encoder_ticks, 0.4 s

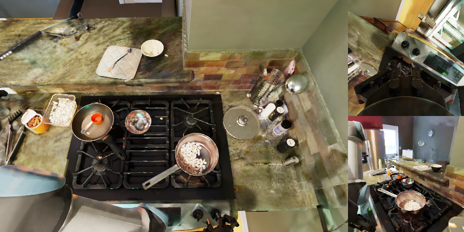R joints -288 -120 143 -104 -67 37, 154 -275 147, 42 1 -91, -49 84 -22, 30. Camera 182 -134 915, 46 0 -89, -1 -100 0
-1228,682,3670,867,1289,2473,30

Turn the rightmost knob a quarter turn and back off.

-1336,875,3718,709,1335,2632,30
